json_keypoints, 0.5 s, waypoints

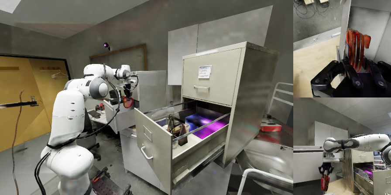R 633 217 396, 10 10 -99, 26 96 12, 32. Camera -86 -495 639, 81 54 -24, 54 -84 -5
{"arm": {"points": [621.2, 205.2, 515.0, 626.3, 192.1, 393.0, 639.6, 241.8, 399.3]}}

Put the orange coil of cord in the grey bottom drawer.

{"arm": {"points": [650.4, 309.6, 352.2, 656.2, 300.1, 232.3, 659.8, 320.1, 232.6]}}
